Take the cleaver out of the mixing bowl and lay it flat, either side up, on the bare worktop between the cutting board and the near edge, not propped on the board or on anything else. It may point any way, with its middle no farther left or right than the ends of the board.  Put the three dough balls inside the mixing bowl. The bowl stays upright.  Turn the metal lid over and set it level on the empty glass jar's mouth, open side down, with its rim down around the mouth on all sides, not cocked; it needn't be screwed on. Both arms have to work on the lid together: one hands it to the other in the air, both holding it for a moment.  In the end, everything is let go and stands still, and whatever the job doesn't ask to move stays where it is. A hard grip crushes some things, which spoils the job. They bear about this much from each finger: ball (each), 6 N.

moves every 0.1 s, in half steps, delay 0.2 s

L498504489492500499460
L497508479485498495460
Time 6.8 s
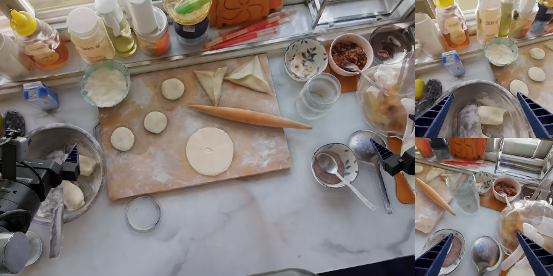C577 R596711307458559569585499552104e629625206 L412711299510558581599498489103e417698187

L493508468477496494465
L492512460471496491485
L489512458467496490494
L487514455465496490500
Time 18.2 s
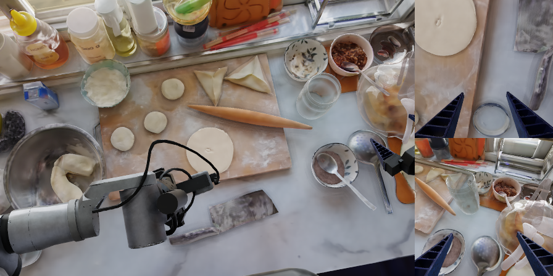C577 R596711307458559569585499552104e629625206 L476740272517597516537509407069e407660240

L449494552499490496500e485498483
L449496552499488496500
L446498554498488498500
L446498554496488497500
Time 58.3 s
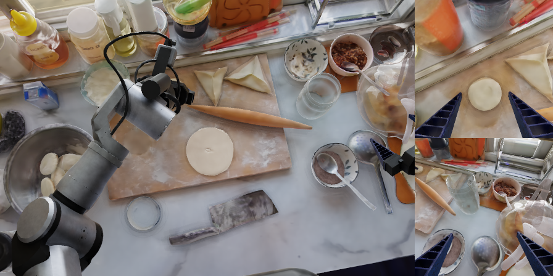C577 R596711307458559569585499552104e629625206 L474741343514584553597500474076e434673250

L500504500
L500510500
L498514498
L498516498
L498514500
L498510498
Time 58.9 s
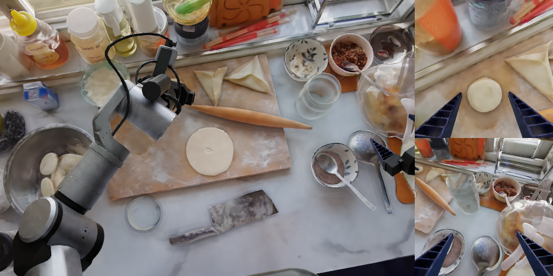C577 R596711307458559569585499552104e629625206 L474743343514584553597500474076e435673250

L498512498
L498512500
L498514500
L498514498
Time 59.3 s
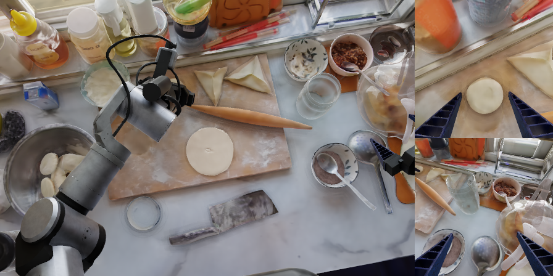C577 R596711307458559569585499552104e629625206 L474745343514584553597500474076e435674250

L500512498
L500506498
L498504498
L498502500
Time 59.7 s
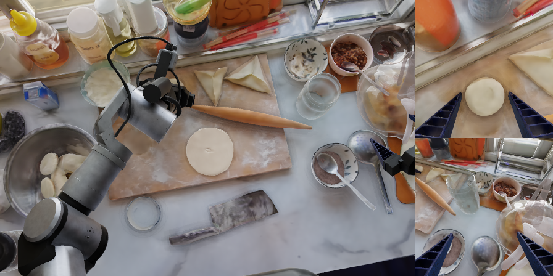C577 R596711307458559569585499552104e629625206 L474747343514584553597500474076e436674250

hold
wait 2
L500500500500500500495
L500500500500500500495
L500500500500500500495
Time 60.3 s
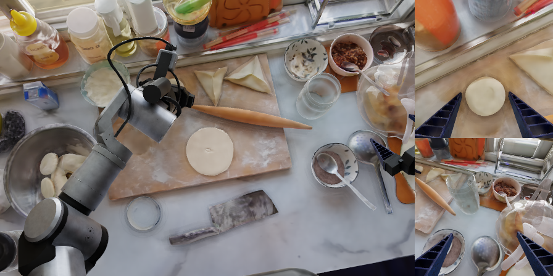C577 R596711307458559569585499552104e629625206 L474747343514584553597500474075e436674250

L500500500500500500495
L500500500500500500495
L500500500500500500495
L500500500500500500495
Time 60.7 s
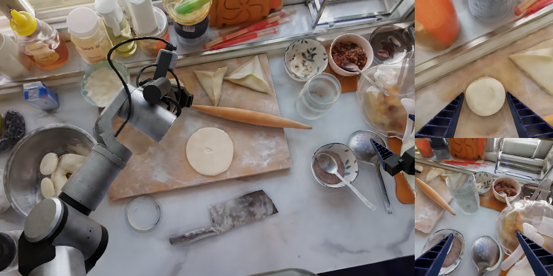C577 R596711307458559569585499552104e629625206 L474747343514584553597500474068e436674250

L500500500500500500495
L500500500500500500495
L500500500500500500495
hold
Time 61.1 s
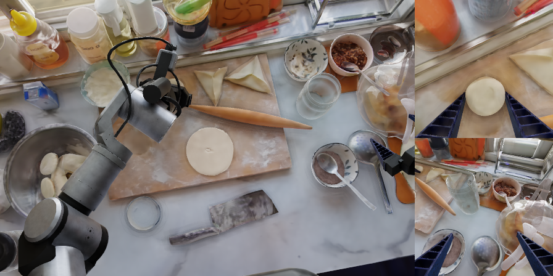C577 R596711307458559569585499552104e629625206 L474747343514584553597500474062e436674250

hold
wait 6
L500500500500500500506
L500500500500500500506
hold
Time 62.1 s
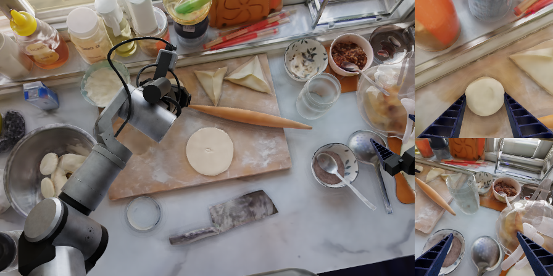C577 R596711307458559569585499552104e629625206 L474747343514584553597500474059e436674250

hold
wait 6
L500500500500500500495
L500500500500500500495
L500500500500500500495
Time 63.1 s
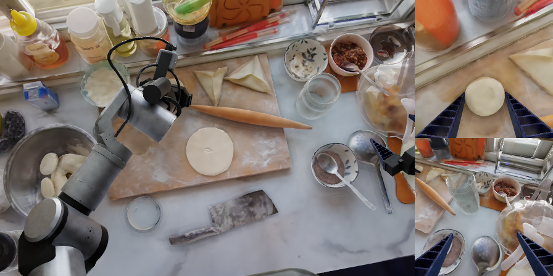C577 R596711307458559569585499552104e629625206 L474747343514584553597500474063e436674250

hold
hold
hold
hold
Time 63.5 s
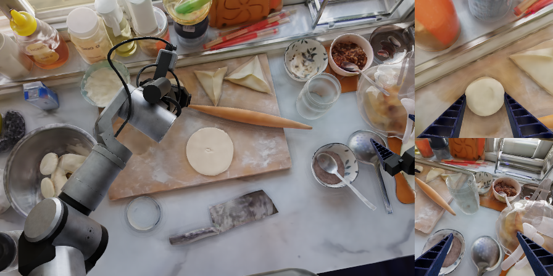C577 R596711307458559569585499552104e629625206 L474747343514584553597500474058e436674250

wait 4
L496476497
L493452493
L478428484
L468418472
L468436474
L477454478
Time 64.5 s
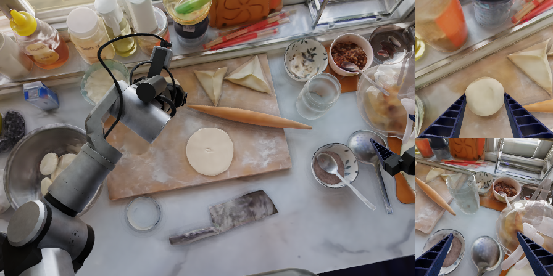C577 R596711307458559569585499552104e629625206 L470737340514584553597500475058e430672249

L488478486
L494492497
hold
hold
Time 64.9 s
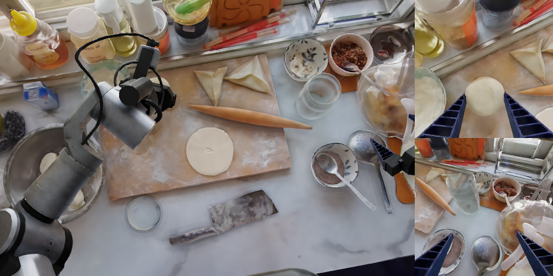C577 R596711307458559569585499552104e629625206 L466729336514584553597500474058e421670246

hold
L485496483
L469490468
L452486458
L453486454
L451488451
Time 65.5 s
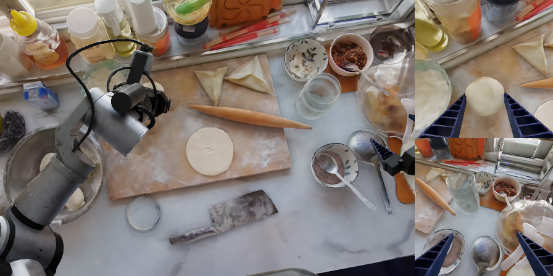C577 R596711307458559569585499552104e629625206 L462728332514584553597500474058e417670243

L454490450
L452492449
L451494451
L451496451
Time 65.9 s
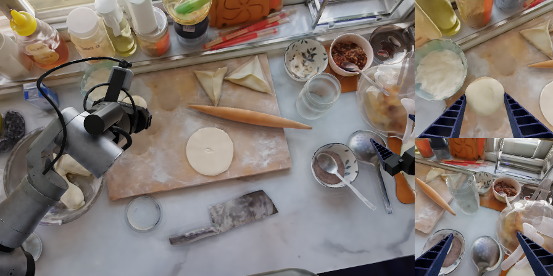C577 R596711307458559569585499552104e629625206 L452726322514584553597500474058e406668234

L451496451
L451500451e465494441
L451500451e469494442
L451504451
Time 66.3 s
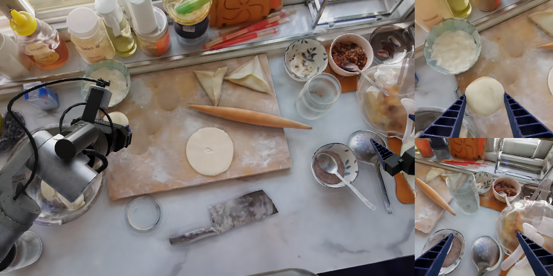C577 R596711307458559569585499552104e629625206 L441725312514584553597500474058e397666222

L449506451
L451512451
L451514451
L453520454
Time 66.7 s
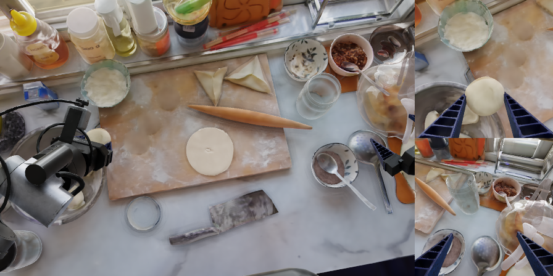C577 R596711307458559569585499552104e629625206 L431726302514584553597500474058e390663210

L457526456
L472518471
L481520481
L482524485
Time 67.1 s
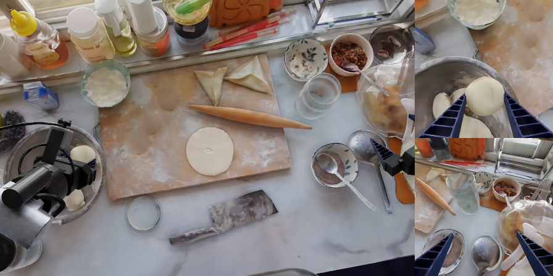C577 R596711307458559569585499552104e629625206 L422731293514584553597500474058e387658199

L479528482
L482522485
L488520490
L493518495
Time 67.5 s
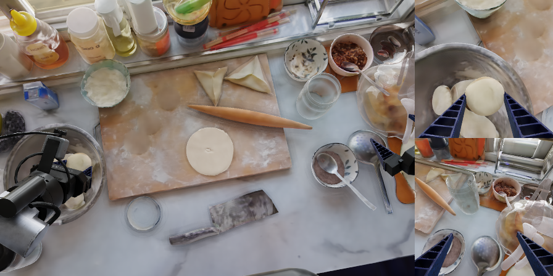C577 R596711307458559569585499552104e629625206 L419735289514584553597500474058e386657196

L496516497e505518497
L496514497
L494512499
L496510501
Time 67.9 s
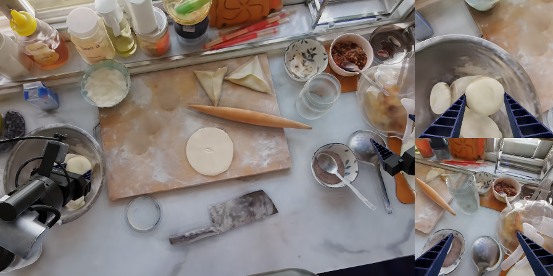C577 R596711307458559569585499552104e629625206 L418739288514584553597500474058e387659194

L498512500
L498510498
L498504498
hold
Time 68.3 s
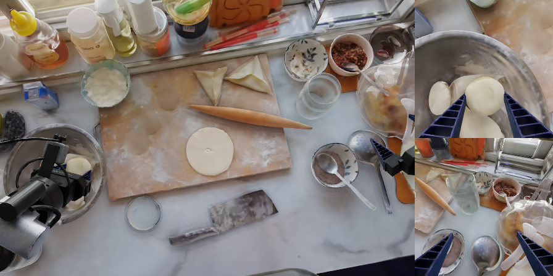C577 R596711307458559569585499552104e629625206 L418741288514584553597500474058e387660194

hold
hold
L500500500500500500512
L500500500500500502512
L503474496500500502507
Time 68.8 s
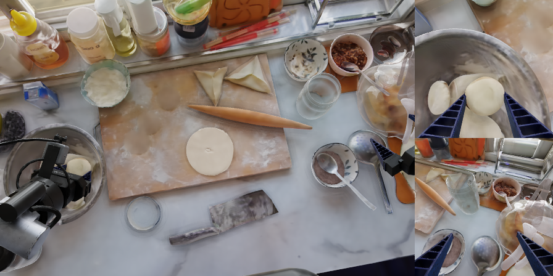C577 R596711307458559569585499552104e629625206 L418741288514584553597500474060e387660194

L509450493
L527436484491498503500
L546440469481498503500
L556450469483500503500
